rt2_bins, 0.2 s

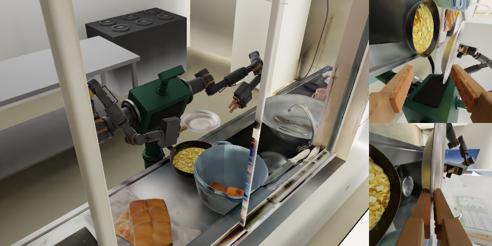R 393 -73 236, 0 97 -24, 0 24 97, 2. L 430 243 239, -2 -88 -47, 12 -47 88, 37. Base. Head 0 50. Camera 1388 -977 1188, -61 55 -56, 67 74 0

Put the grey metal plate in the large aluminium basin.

0 128 128 128 129 128 128 255 109 97 133 93 108 127 125 128 128 128 128 128
